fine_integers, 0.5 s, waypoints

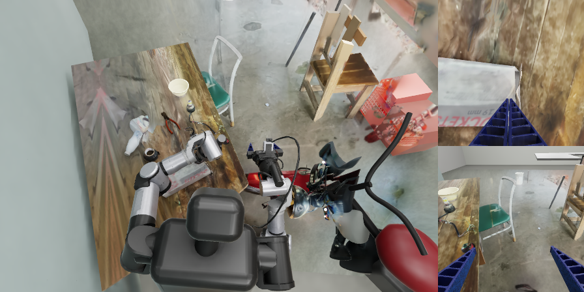R 534 -221 191, 96 14 -25, 15 -99 0, 103. L 492 74 69, 31 20 -93, 59 -80 3, 4. Camera -119 -34 1185, 53 2 -85, 6 -100 2
53411,-22064,19052,-24138,-1828,-18608,10340,49182,7396,6949,-28428,-9434,-5587,380

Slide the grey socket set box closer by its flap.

53411,-22064,19052,-24138,-1828,-18608,10340,49651,5304,6160,-28069,-10277,-4901,0
